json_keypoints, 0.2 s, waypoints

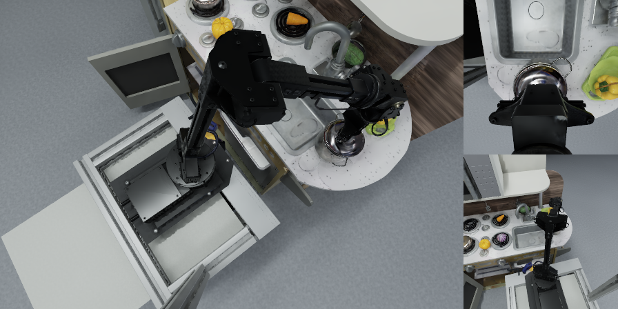R 319 -142 163, 0 0 -100, 100 0 0, 18. Camera -4 -153 675, 16 22 -96, 81 -58 0
{"arm": {"points": [319.3, -141.3, 282.5, 300.7, -141.6, 162.5, 338.2, -141.6, 162.5]}}

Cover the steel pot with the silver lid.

{"arm": {"points": [319.4, -141.3, 282.3, 309.7, -141.7, 162.3, 329.7, -141.7, 162.4]}}
